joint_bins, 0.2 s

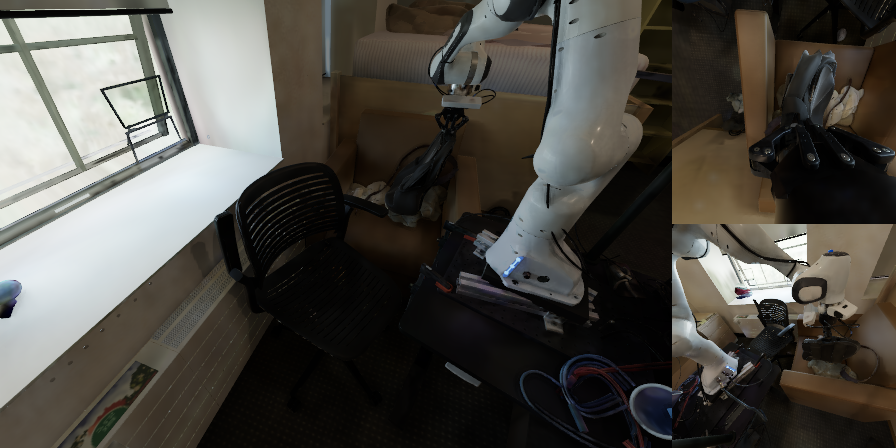R joints -21 26 -34 -113 19 136 4, 371 -498 186, -1 -5 -100, 95 32 -3, 10. Camera 117 689 620, 43 -63 -64, -82 -58 2

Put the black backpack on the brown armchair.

116 135 137 125 144 138 112 0
